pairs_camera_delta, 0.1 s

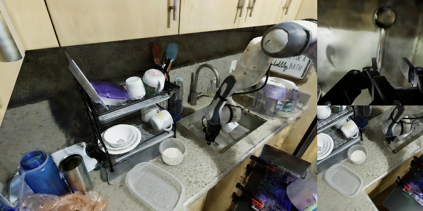R 336 236 991, -5 88 47, -76 27 -59, 39. Camera 659, -1 -85 -52

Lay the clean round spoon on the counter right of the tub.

position x=-1 y=+2 z=+2 rotation rx=+0.1 ry=-0.1 rz=+0.0 grip=+1
